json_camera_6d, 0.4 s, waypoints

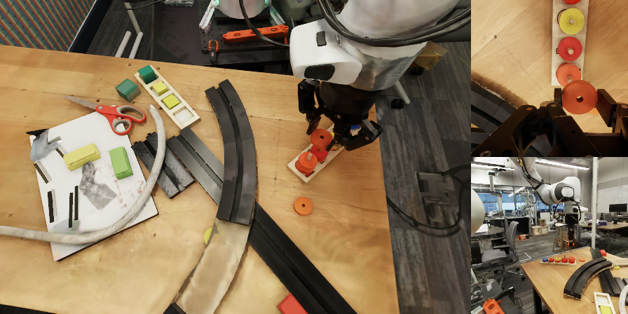R 150 -36 472, 1 44 90, 67 67 -33, 36. Camera 535, 0 -45 -89
{"arm": {"position": [0.150, -0.036, 0.472], "rotation": [0.744, -0.604, 0.287, 0.668, 0.665, -0.333], "gripper": 0.036}}

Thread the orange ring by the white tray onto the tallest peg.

{"arm": {"position": [0.146, -0.018, 0.505], "rotation": [0.740, -0.599, 0.306, 0.673, 0.661, -0.332], "gripper": 0.000}}
